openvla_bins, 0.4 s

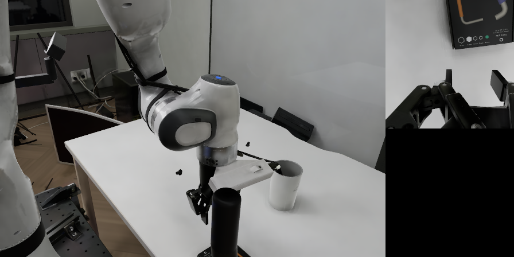R 54 210 756, 2 89 46, -87 24 -43, 50. Camera 630, 0 -88 -47

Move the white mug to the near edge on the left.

158 107 133 129 177 157 187
